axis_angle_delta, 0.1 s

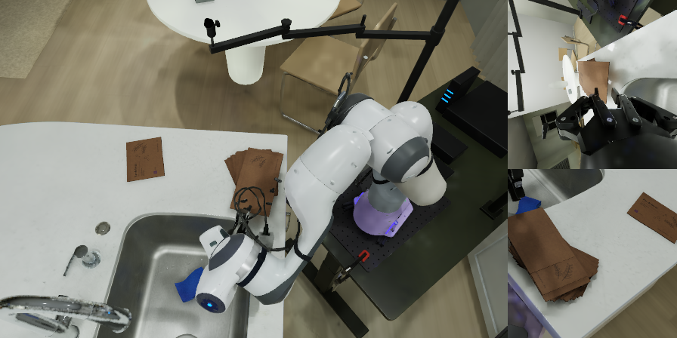R 423 -187 68, -66 -56 -50, 39 32 -87, 35. Camera 681 196 1039, -33 -44 -84, -81 59 1

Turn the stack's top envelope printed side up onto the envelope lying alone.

position: 0.1 -0.2 -0.3; rotation: 0.78 0.60 -0.17 0.2
